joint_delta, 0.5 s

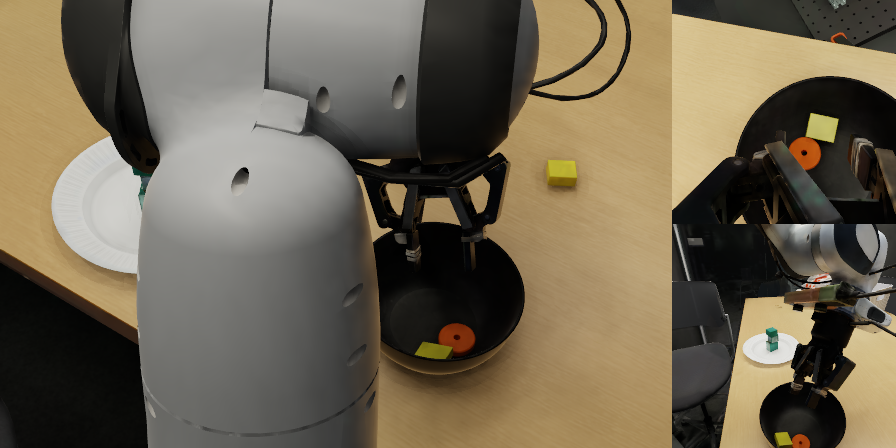R joints -9 18 -14 -113 -10 91 7, 362 -212 110, -67 5 -74, 36 89 -27, 50. Camera -187 2 856, 63 -13 -77, -20 -98 0

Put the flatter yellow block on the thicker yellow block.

R490476486445535560568500
